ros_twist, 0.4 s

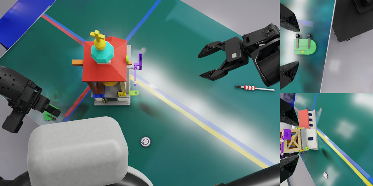R 458 -299 227, -10 69 -72, -100 -5 9, 71. L 310 276 36, 1 -1 -100, 39 92 -1, 71. Camera 78 -111 1114, 29 2 -96, 6 -100 0

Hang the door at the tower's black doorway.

right_twist: {linear: {x: 0.000, y: 0.000, z: 0.000}, angular: {x: 0.00, y: 0.00, z: 0.00}}
right_gripper: {position: 0.071}
left_twist: {linear: {x: -0.001, y: 0.000, z: -0.029}, angular: {x: 0.00, y: 0.01, z: 0.00}}
left_gripper: {position: 0.070}
